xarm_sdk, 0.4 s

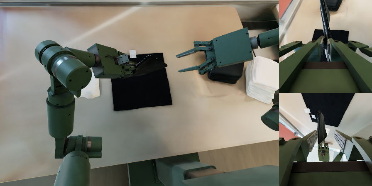R 468 56 282, 13 70 -70, -97 -4 -22, 49. L 499 226 215, 25 -63 -74, -97 -20 -17, 9. Camera 214 308 774, 29 -15 -95, -13 -99 12
right.set_servo_cartesian([468.4, 56.3, 281.5, -162.2, 42.9, -75.2])
right.set_gripper_position(488)
left.set_servo_cartesian([499.4, 226.1, 215.4, -167.2, -40.8, -87.0])
left.set_gripper_position(88)

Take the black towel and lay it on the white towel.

right.set_servo_cartesian([468.3, 56.6, 281.7, -162.1, 42.8, -75.0])
right.set_gripper_position(501)
left.set_servo_cartesian([604.6, 327.2, 201.5, -161.2, -24.5, -87.0])
left.set_gripper_position(0)
